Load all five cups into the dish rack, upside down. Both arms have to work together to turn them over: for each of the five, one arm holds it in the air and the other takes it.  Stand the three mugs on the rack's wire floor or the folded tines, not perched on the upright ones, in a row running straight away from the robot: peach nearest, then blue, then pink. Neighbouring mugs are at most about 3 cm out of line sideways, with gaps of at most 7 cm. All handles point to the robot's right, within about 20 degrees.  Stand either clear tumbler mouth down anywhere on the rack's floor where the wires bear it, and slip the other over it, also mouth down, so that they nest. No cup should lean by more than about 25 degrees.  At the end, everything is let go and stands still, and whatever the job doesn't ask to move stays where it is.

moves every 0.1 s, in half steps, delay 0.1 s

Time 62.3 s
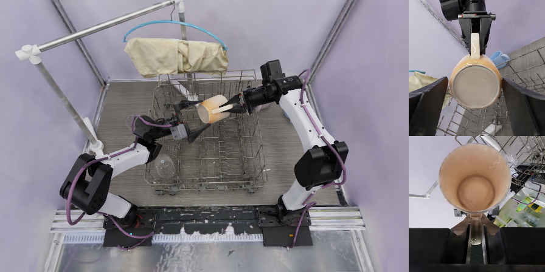C560 R515660374414550509530565430014 L502662370596476517529567432086

L510516519492494501500
L508518517494494501500
L506518518494494501500
L505516516494494501500
L505514516494496501500
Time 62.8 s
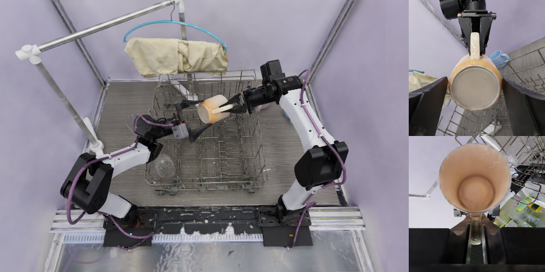C560 R515660374414550510530565430014 L503662371595476518529566431086

L503514514496496500500
L503508510
hold
L500496498
L500496496
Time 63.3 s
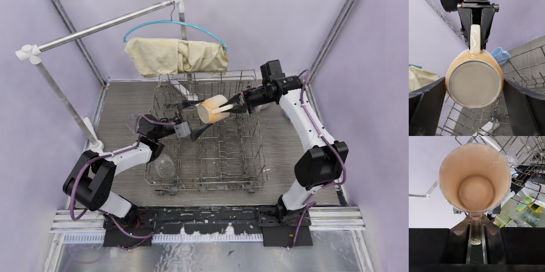C560 R515660374414550510530565430014 L504664373595477521531565430086

L500496496
L500496496
L500496496
L500496496
L500496496
L500496496
L500496496
L500496496
L500496496
L500498498
L500498498
L500496498
L500498498
hold
L500498498500500500460
L500500500500500500460
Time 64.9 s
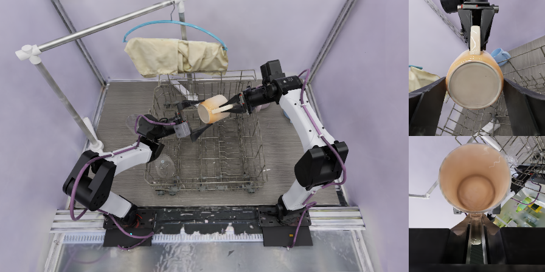C560 R515660374414550510530565430014 L504664373595477520531565430086

L500500500500500500460
L500500500498500500460
L500500500498500500460
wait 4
R500500500500500500524
R500500500500500500524
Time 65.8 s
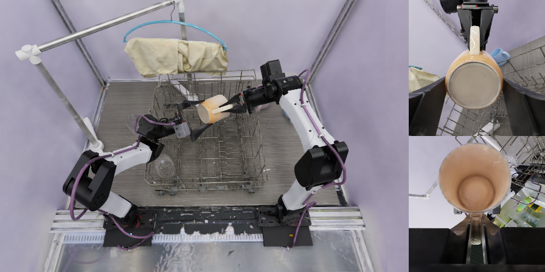C560 R515660374414549510530565430014 L504664373595477520530565430085

R500500500500500500523
R502504502 L498490500
R502508504 L498484498508500497490
R502508504 L498482498508500495490
R502508504 L498482498508500495490
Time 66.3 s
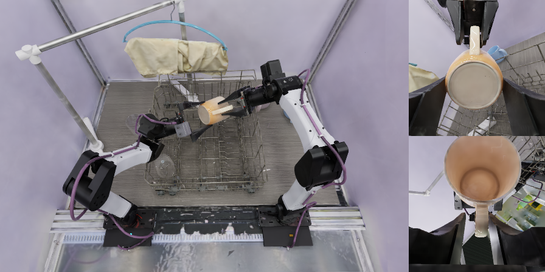C560 R515659373412548508529566431037 L504666373596480521529563428085

R502508504 L498484498508498495490
R502508504 L498484498506498497490
R514502503 L498486498506498497490
R524496502 L498490500
R546484496 L498490500
R564476493502502496500 L498492500
